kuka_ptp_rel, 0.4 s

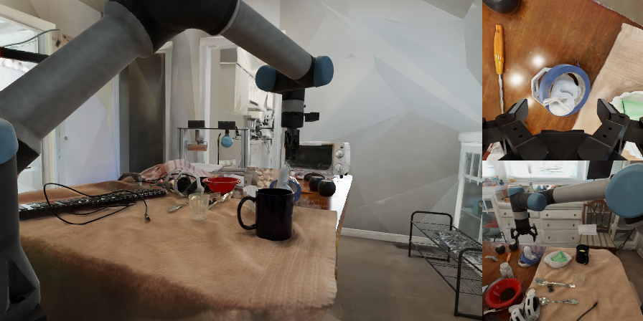R joints -188 -47 58 -101 -90 43, 785 28 137, -1 0 -100, -77 -64 1, 85. Camera -11 -417 205, 76 64 -9, 64 -77 3

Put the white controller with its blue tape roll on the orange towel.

PTP_REL {A1 0.99, A2 -0.72, A3 2.92, A4 -2.17, A5 0.01, A6 0.99}
